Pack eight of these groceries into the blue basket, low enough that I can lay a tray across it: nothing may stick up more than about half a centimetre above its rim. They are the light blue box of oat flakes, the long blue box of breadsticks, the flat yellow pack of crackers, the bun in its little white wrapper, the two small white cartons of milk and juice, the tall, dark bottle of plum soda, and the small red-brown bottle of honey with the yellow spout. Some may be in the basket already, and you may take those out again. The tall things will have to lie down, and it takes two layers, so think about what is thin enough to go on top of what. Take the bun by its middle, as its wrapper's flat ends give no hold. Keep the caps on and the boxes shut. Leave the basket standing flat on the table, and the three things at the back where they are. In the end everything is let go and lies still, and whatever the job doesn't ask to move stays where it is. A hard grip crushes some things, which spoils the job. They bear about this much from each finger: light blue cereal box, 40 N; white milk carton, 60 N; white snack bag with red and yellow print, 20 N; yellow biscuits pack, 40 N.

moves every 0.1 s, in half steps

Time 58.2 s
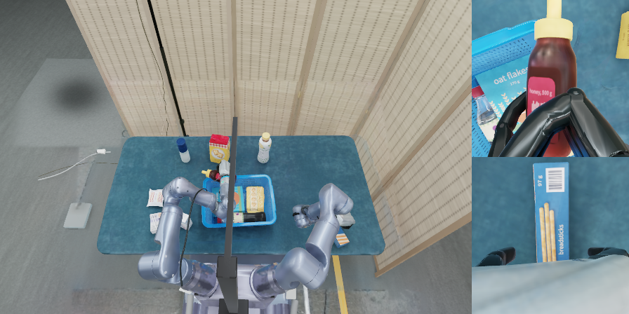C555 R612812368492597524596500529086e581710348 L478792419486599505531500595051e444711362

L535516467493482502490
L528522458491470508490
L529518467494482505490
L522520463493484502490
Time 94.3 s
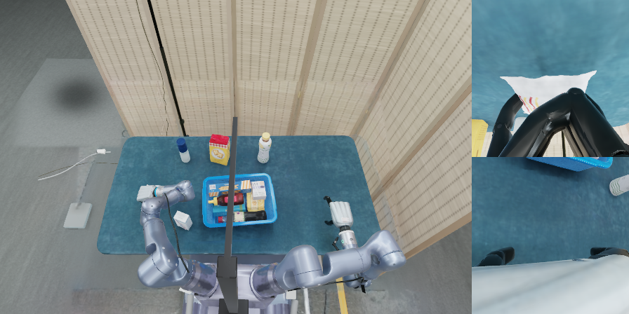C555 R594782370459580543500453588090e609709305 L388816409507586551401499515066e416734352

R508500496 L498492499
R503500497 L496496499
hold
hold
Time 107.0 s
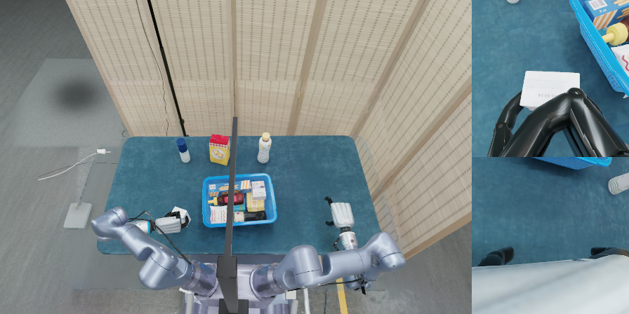C555 R595782369459580544500452588091e609710304 L428795374514576564596504473061e390719339

L502422542496476478490
L507420546495474475490
L516426549494474473490
L523436549494474473490
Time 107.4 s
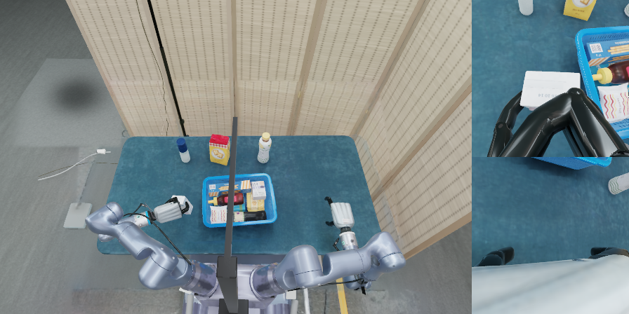C555 R595782369459580544500452588091e609710304 L430780383516576562599486491061e390712339

L533450548492476472490
L536460547489476474490
L545468545489476474490
L548474542487476473490
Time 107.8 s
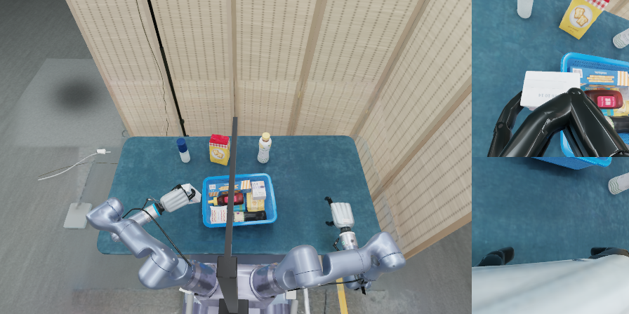C555 R595782369459580544500452588091e609710304 L438773392520578559594468511061e392708342

L555484538485478472490
L560490537485478472490
L563496532484478472490
L565498528481480473490
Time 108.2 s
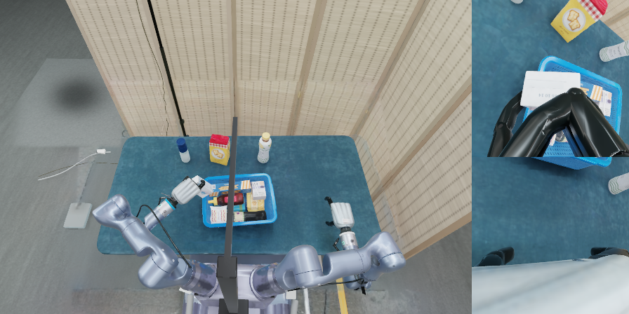C555 R595782369459580544500452588091e609710304 L450771399526580554583453530061e395710345

L568502523481480473490e515520513
L569504521480480475490e515528511
L569508515477480474490
L567508512477480474490
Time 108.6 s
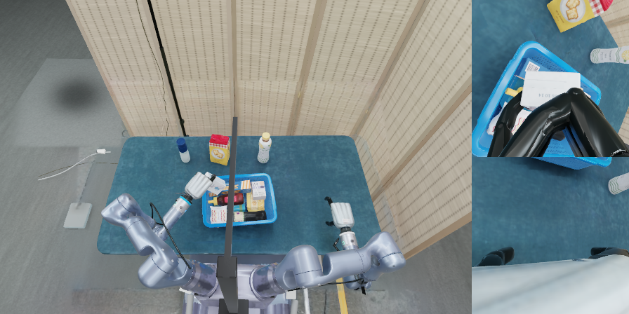C555 R595782369459580544500452588091e609710304 L463773403532583546568446549061e399715348

L572508505476482476490
L570510503475482478490
L568508498474482477490
L566508495474482477490
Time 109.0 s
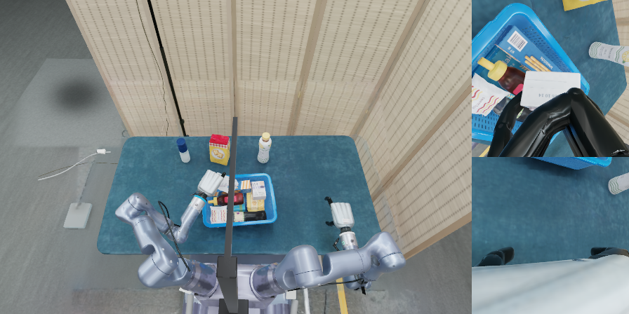C555 R595782369459580544500452588091e609710304 L476775403539585536552447567061e407722352

L564506490474482477490
L560504487473480479490
L559502485472480481490
L558502482473482479490
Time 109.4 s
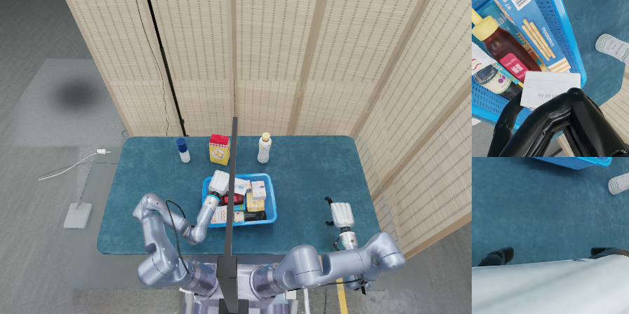C555 R595782369459580544500452588091e609710304 L488777401546585526535457583061e417729355

L555500479470482480490
L551500478470482482490
L551496478470484482490
L549498477470484482490
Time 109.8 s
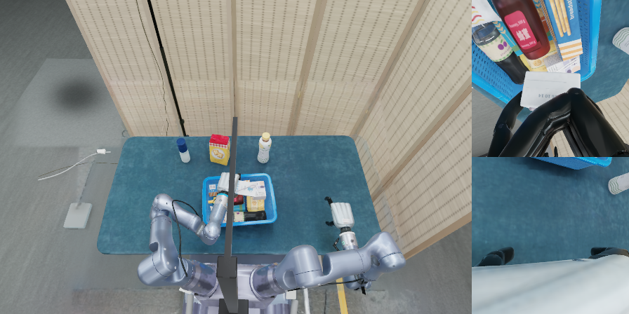C555 R595782369459580544500452588091e609710304 L497777397553584513519473594061e427733356

L548496479470484482490
L541498481471486485490
L526498489482490490490
L523498493483492493490
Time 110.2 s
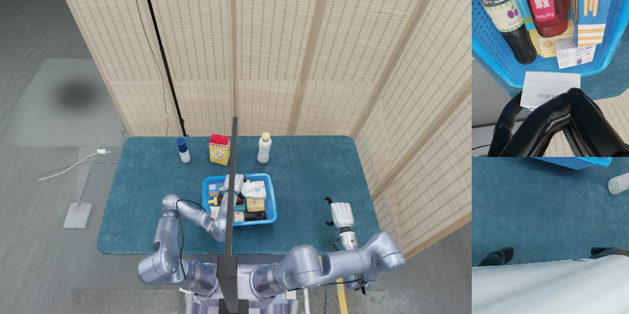C555 R595782369459580544500452588091e609710304 L504777393559581504509489599061e435735356

L523498493481492492490
L525496493484492491490
L521500494488494492490
L518500495490496493490
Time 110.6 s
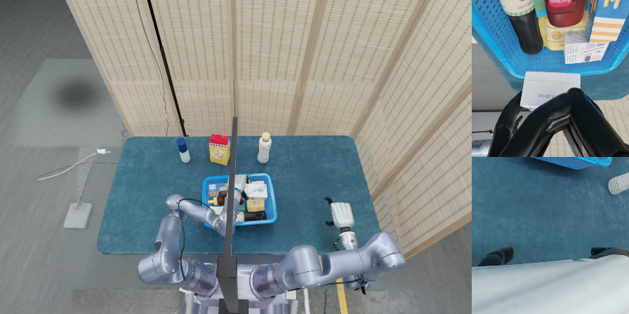C555 R595782369459580544500452588091e609710304 L508778392562578498504499600061e439735357

L518498497490496493490
L520498498490496493490e513486506
L520498498489496495490e513484506
L513496500493498496490
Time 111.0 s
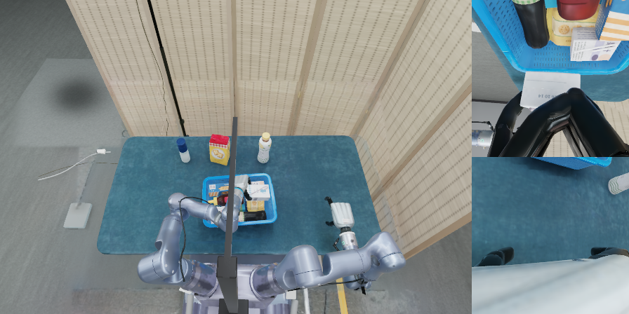C555 R595782369459580544500452588091e609710304 L511778391565576494501507600061e441734357

L508496502
L504498501
L503498503
L503498503
L503496503
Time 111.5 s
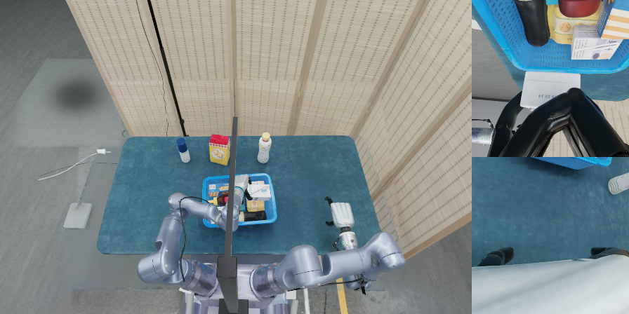C555 R595782369459580544500452588091e609710304 L511778391566575494501508600061e441734357

L502498501
hold
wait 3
L501530496
L502560492498498499490
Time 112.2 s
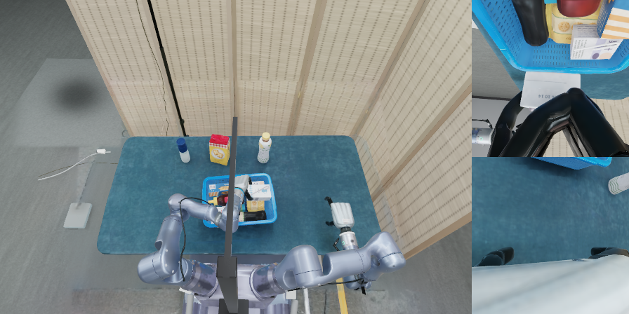C555 R595782369459580544500452588091e609710304 L512781391567574494500508600061e441735356

L500552492
L502548494e499506497
L503560497498500499490e497508495
L497556495
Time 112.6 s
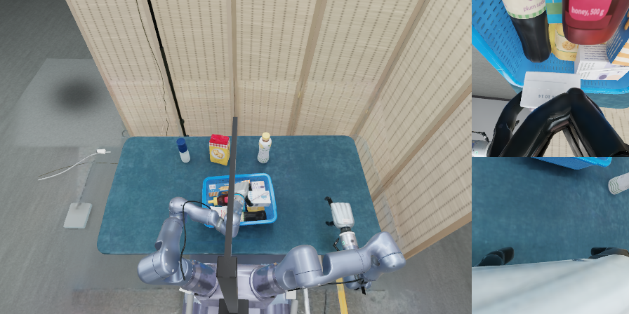C555 R595782369459580544500452588091e609710304 L512793389567574493500510600061e441739355

L499546497
L500548500
L497546501e504500499
L499536504e506490506
